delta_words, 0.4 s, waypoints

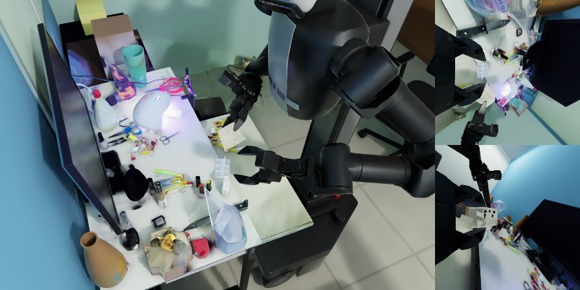R 45 927 830, -34 10 -94, -54 80 28, 58. L 65 910 674, -71 52 47, 20 -49 85, 65. Camera 1047, 0 77 64, 100 0 0

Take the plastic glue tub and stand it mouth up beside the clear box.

R left 32 up 18 near 9 tipnear 6 cw 5 tipright 7 close 41 L left 15 up 21 away 15 tipaway 16 ccw 4 tipright 1 open 8
